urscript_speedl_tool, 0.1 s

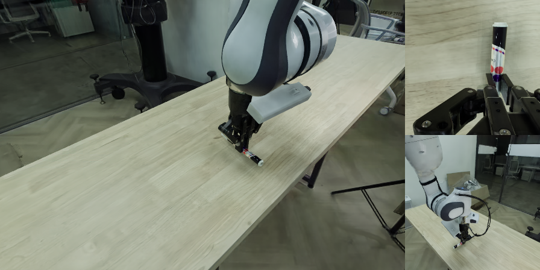R 82 378 431, 0 100 1, -83 0 -56, 15. Camera 409, -3 62 79, 100 4 0

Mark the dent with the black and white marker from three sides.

speedl(in_tool([-0.040, 0.081, -0.024, 0.01, 0.00, 0.74]), a=5)
rq_move(255)
